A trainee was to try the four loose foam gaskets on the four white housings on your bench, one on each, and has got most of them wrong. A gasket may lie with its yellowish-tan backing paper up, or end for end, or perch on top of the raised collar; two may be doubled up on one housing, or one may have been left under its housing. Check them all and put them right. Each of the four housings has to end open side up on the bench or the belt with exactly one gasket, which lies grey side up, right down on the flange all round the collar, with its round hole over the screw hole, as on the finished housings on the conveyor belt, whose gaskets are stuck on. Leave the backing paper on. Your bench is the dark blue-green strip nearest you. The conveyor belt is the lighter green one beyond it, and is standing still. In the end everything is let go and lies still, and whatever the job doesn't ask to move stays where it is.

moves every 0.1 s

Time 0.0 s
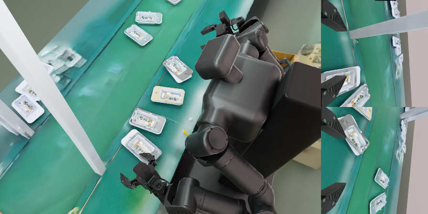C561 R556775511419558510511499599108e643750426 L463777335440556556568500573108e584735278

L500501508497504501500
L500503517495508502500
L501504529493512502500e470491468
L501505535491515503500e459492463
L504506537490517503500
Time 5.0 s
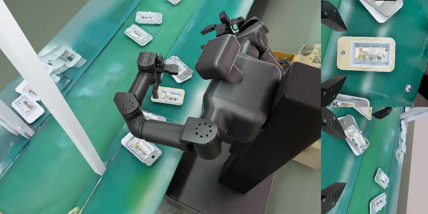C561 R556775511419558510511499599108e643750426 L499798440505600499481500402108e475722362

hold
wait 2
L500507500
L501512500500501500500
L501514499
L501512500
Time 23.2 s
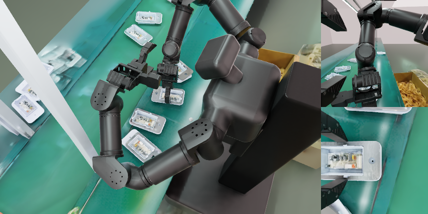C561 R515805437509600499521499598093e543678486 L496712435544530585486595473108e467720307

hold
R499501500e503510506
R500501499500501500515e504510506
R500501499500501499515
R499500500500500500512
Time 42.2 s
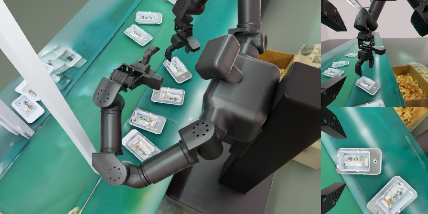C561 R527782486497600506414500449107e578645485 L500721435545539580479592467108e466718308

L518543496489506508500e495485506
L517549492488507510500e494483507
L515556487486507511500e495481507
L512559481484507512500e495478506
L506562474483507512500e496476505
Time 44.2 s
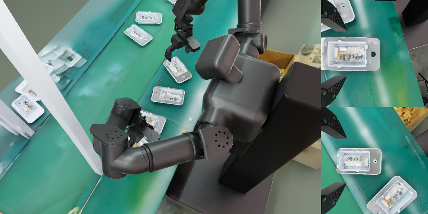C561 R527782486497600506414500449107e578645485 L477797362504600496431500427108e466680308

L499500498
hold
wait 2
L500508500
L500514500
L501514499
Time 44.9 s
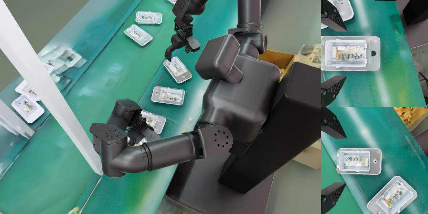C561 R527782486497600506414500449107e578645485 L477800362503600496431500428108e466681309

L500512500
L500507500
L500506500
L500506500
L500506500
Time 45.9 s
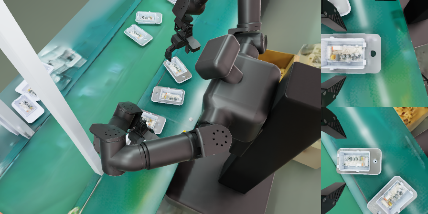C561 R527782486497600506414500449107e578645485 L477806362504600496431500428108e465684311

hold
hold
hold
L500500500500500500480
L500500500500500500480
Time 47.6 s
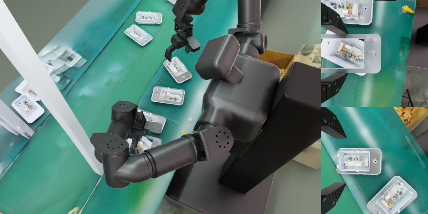C561 R527782486497600506414500449107e578645485 L476795362503600496476497403095e468681301

L503500499499453501500
L502500499499454502500
L504499500499455501500
L504498502499456501500
L502498502499456502500
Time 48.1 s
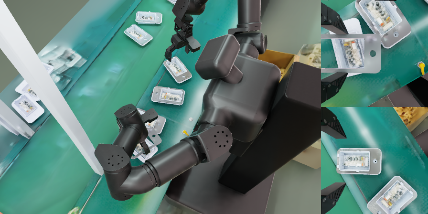C561 R527782486497600506414500449107e578645485 L476795361504600496559494420095e470688294

L502498502499456502500
L501498503499457501500
L500498505499456502500
L498497506500454502500
L500497504499449502500
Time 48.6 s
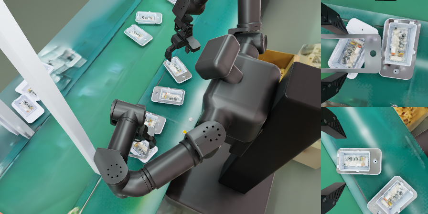C561 R527782486497600506414500449107e578645485 L477796362503600497597496477095e468700295

L500496501498441501500
L498493500497433502500e508488483
L494492496494426502500e513487474
L491493491492432502500e514491474
L493496486490442501500e513496476
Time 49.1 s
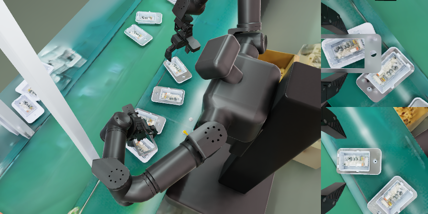C561 R527782486497600506414500449107e578645485 L478795366503600501586497550095e471700290

L500499487492465500500e509500485
L507500496497489499500
L507498503500495499500
L506499503500495500500
L506499502500496500500
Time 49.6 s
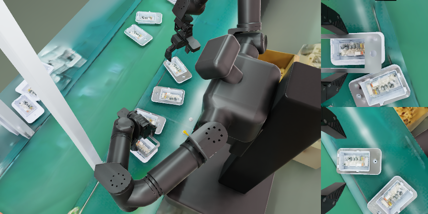C561 R527782486497600506414500449107e578645485 L480794364503600496571500570095e473700287

L507499502500496500500
L505500502500496500500
L504500501
hold
hold
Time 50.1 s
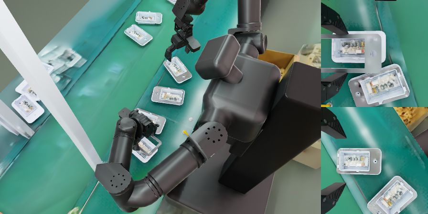C561 R527782486497600506414500449107e578645485 L481794365503600496569500573095e473700286

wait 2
L497507497502500501500
L493514494503500503500
L492518491504500503500
L492517493504501503500
L494514494502500503500
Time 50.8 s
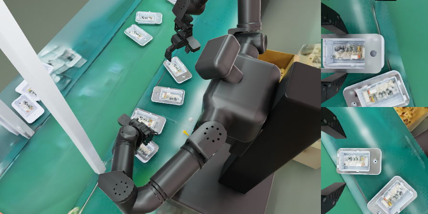C561 R527782486497600506414500449107e578645485 L477801362498600502569500572095e476703282

L497511498
L499509500
L499507501
L499505501
L498503502
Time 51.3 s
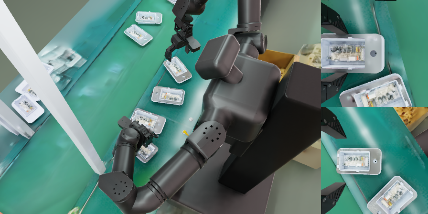C561 R527782486497600506414500449107e578645485 L477805362497600503569500573095e476704282

L496501504
L495499505
L495498505
L496498504
L498499502500501499500
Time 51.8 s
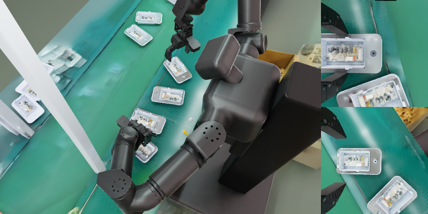C561 R527782486497600506414500449107e578645485 L476805363498600502569500572095e475704284

L498500501499500498500
L497500501498500498500
L498500501497500497500
L499500500497500498500
L498500500498500499500
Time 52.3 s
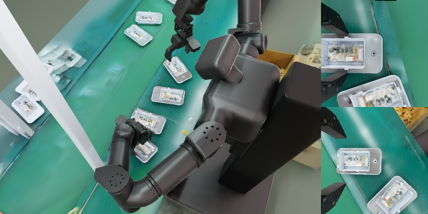C561 R527782486497600506414500449107e578645485 L476805363503600498569500573095e473703287

L500500500
L500500500499501499500
L500500500500501499514
L498500501500500500514
L498500500500500501512
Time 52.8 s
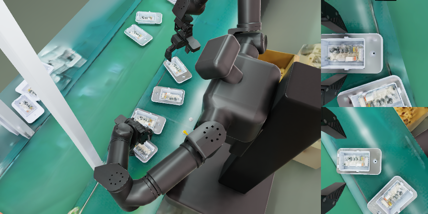C561 R527782486497600506414500449107e578645485 L476805363503600497569500572105e472703288

L500500500500500500506
hold
hold
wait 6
L499489501
L499479501
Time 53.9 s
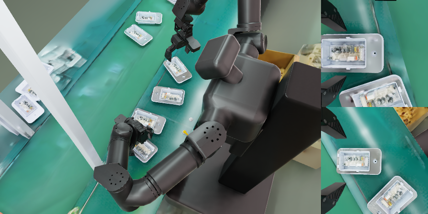C561 R527782486497600506414500449107e578645485 L476803363504600496569500572108e472702287

L497465502
L497457503
L495454504
L496454503
L496472502
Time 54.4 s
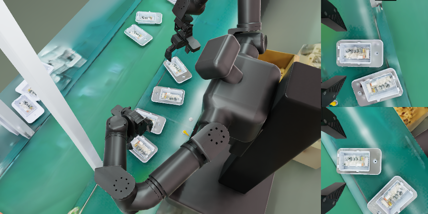C561 R527782486497600506414500449107e578645485 L476783363505600496569499572108e474696284

L496491502
hold
hold
hold
hold
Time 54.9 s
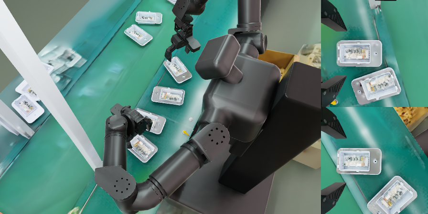C561 R527782486497600506414500449107e578645485 L475782363504600497569499572108e475696284

hold
hold
hold
hold
hold
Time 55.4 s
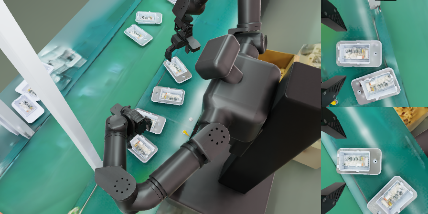C561 R527782486497600506414500449107e578645485 L475782363504600497569500572108e475696284

hold
hold
hold
hold
hold
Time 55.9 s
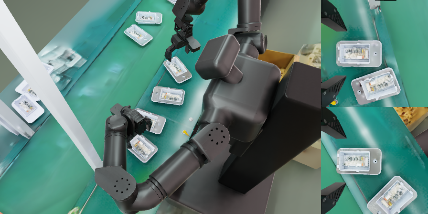C561 R527782486497600506414500449107e578645485 L475782363504600497569500572108e475696284

done
